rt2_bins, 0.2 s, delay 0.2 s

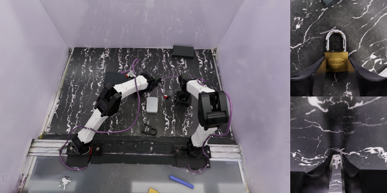R 289 -298 14, 0 0 -100, 99 -17 0, 14. L 376 30 20, 44 53 -72, 76 -65 -1, 36. Camera -130 -46 929, 46 1 -89, 2 -100 0

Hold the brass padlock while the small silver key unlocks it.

0 127 127 127 129 128 128 162 128 128 128 128 128 128 90
